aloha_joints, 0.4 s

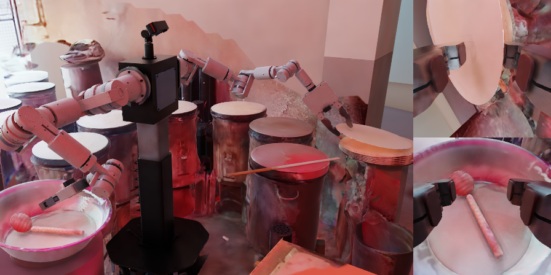R joints 110 2 19 113 -78 91 -152, -203 -524 755, -82 18 -55, 22 98 -1, 101. L joints -150 -69 139 -67 -28 68 52, 918 472 882, 67 4 -74, -74 -3 -67, 69. Camera 897 -1674 1569, -32 88 -34, 94 34 0
[-2.623, -1.208, 2.427, -1.166, -0.491, 1.190, 0.904, 0.68, 1.926, 0.030, 0.325, 1.976, -1.369, 1.586, -2.657, 1.00]

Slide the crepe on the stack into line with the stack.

[-2.581, -1.181, 2.401, -1.272, -0.481, 1.258, 0.885, 0.69, 1.926, 0.030, 0.325, 1.976, -1.369, 1.586, -2.657, 1.00]
